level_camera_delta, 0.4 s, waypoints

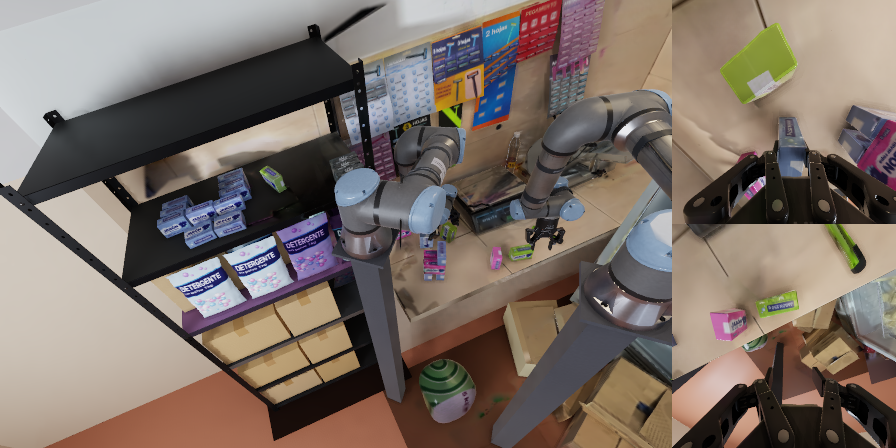R 649 1244 876, -4 97 -25, 99 1 -13, 64. L 229 1350 1104, -26 97 0, 0 0 -100, 37. Camera 1428, -14 72 68, 98 19 0

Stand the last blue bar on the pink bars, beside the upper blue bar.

R430520550500500500501 L500450510497534491463
